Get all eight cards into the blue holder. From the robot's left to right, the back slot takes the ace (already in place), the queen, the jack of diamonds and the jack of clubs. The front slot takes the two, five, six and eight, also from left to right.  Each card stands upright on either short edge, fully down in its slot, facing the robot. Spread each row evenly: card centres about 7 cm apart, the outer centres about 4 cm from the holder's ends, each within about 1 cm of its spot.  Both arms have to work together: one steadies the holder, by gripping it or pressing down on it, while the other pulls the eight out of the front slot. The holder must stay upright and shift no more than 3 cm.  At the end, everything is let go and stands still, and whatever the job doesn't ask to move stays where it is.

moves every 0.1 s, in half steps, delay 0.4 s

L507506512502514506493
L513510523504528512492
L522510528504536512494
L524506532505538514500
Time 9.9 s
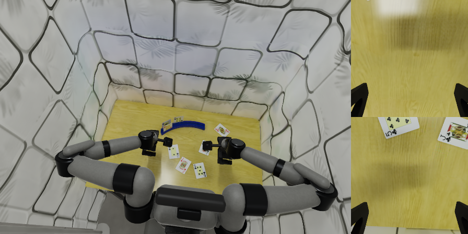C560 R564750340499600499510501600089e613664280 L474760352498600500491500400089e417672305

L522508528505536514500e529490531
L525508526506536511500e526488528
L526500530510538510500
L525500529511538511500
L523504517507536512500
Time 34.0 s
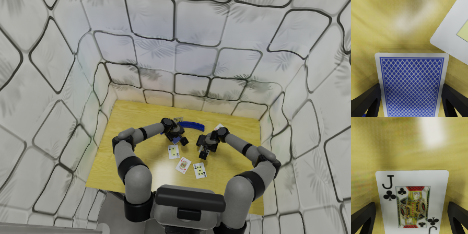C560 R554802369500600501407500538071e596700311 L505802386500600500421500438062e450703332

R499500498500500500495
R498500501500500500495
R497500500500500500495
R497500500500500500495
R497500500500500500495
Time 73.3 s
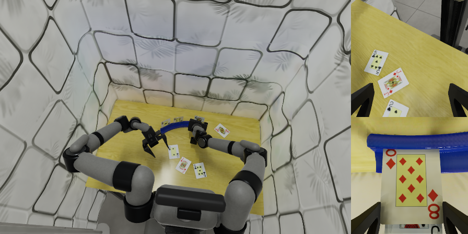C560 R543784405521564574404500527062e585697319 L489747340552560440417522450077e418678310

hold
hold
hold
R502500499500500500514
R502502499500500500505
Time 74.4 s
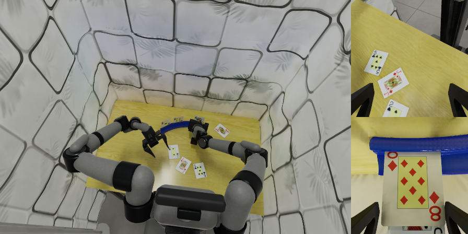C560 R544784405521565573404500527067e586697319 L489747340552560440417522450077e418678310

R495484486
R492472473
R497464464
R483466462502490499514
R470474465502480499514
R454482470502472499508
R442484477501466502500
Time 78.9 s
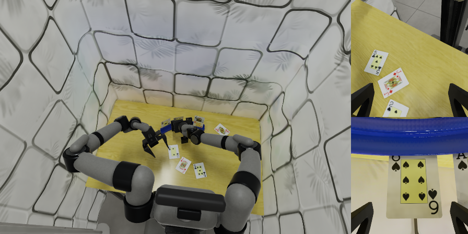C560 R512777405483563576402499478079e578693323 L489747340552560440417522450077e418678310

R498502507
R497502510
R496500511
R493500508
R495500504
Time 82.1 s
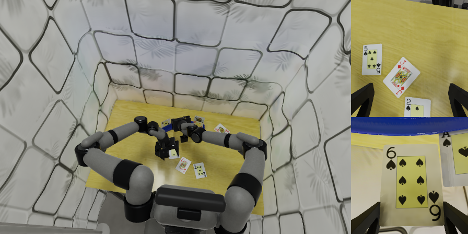C560 R512769399479564574403498475062e583686321 L503763339531582452405528486077e424687318

R572490479 L527526499519518505500
R575488482 L527524499519518505500
R577492481 L525524496519518505500
R575494480 L522526496519518505500
R574492481502500499500 L520526497518518507500
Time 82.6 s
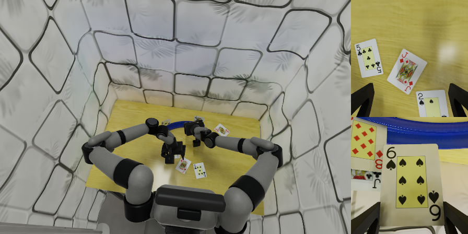C560 R532768395483565574403500477062e593680314 L509770339521591463403525506077e428691321

R574490481 L520524497518518507500
R574488481502502499500 L520522497519518505500
R574490481 L519522498518518507500
R568490483502502499500 L516520498518518507500
R559492485 L514518499515514506500
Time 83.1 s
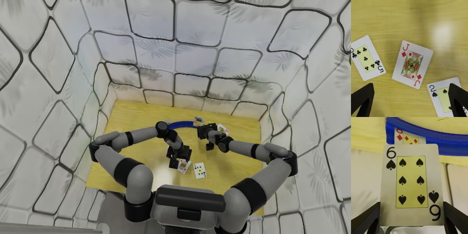C560 R552767389483565574403501477062e601674305 L515776340511597478405517528077e433696324

R546492487 L510514497511512504500
R526492495 L507508499507506502500
R510494500 L508514501512512506500
R500494503 L511520501519518508500
R498494501 L518518497516518505500
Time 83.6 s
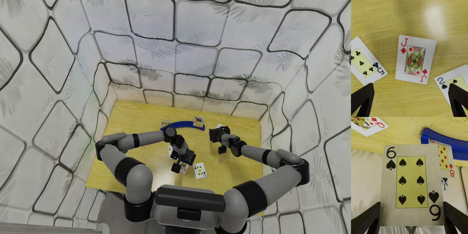C560 R565767384484565574403501478062e605671299 L518780340505599489409509541077e437700326

R498494501 L509516495508510504500
R500496503 L502514499
L498516497
L496516498
L499514496
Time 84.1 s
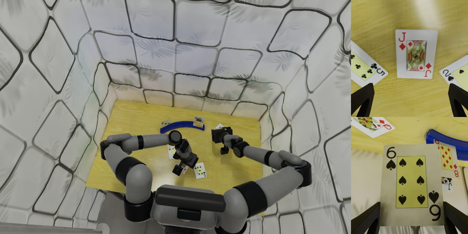C560 R566766384484565574402502478062e605670297 L521783340501600500414501551077e440702327

L499514498
L499512498
L500508497
L502504496
L502504496
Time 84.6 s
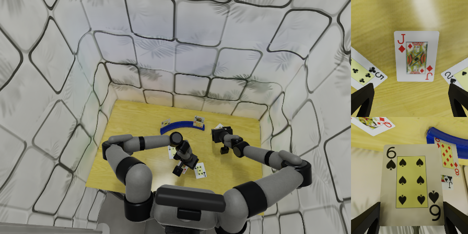C560 R566766385484565575402502478062e605670297 L520786340500600500414500551077e441703327

L500504497
L500504497
hold
hold
hold
hold
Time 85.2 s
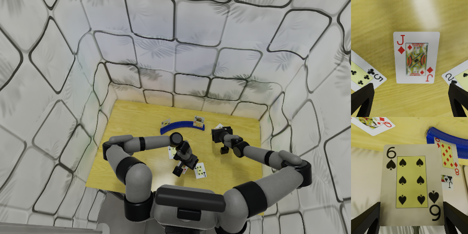C560 R566766385484564575402502478062e605670297 L520787340500600500414500551077e441705327

L496526501
L493546501
L490538497
L496528495
L498528501500500497500
L496530501
L496524501
L500514503
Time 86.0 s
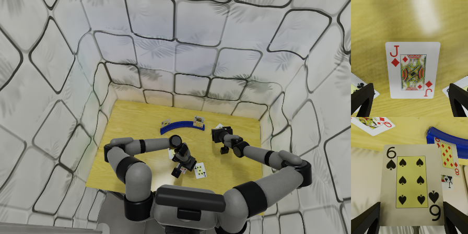C560 R566766385484564575402502478062e605670297 L519795340500600500414500551077e442709326

L501510502
L501510502
L500510503
L501510502
L501510502
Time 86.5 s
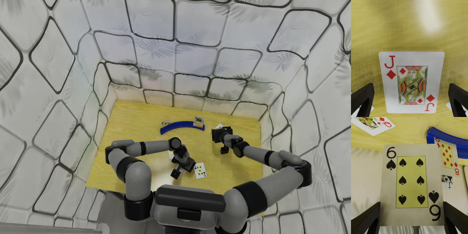C560 R566766385484564575402502478062e605670297 L518800340501600500414501551077e442711325

L502510503
L502506503
L501506502
L500506503
L501506504500496500495
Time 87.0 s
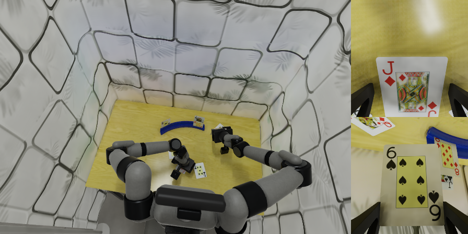C560 R566766385484564575402502478062e605670297 L518802340500600500415500552077e443712325

L501506504500496500495
L501506504500496500495
L501506502502496499495
L501506502502496499495
L498502501500496500495
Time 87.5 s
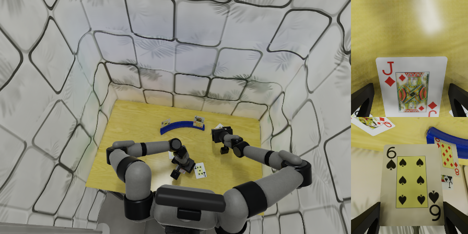C560 R566766385484564575402502478062e605670297 L518802340500600500415500552075e443712325

L498502501500496500495
L498502501500496500495
L498502501500496500495
L498500504500496500495
L498500501500498500495
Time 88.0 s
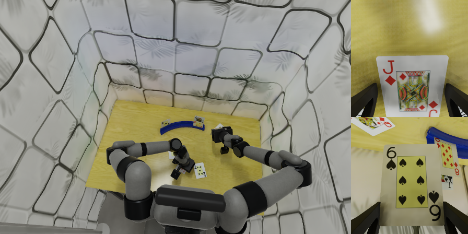C560 R566766385484564575402502478062e605670297 L518802340501600500415500552067e443713325

L498500501500498500495
L498500501500498500495
L498500501500498500495
L498500501500498500507
hold
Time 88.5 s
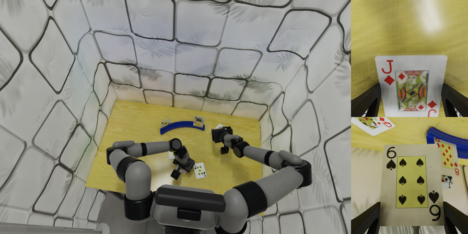C560 R566766385484564575402502478062e605670297 L519802340501600500415500552062e443713325

hold
hold
L497478500500498500504
L498456497
L482466503500486500500
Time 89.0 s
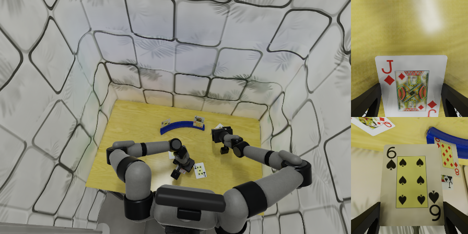C560 R566766385484564575402502478062e605670297 L519802340501600500415500552062e442712325

L465486514504470502500
L449500512502462503500
L451500505500462503500
L457498503498464501500
L458496507501464502500
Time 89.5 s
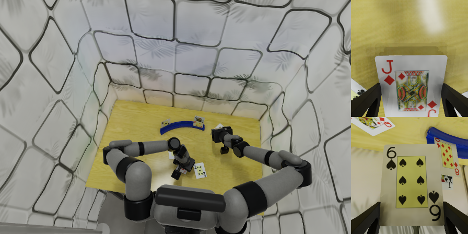C560 R566766385484564575402502478062e605670297 L515797340502600500408502538062e437709322

L456498509501464502500
L455498507501464502500
L455498507501462502500
L458498505500462500500
L459498506500464500500
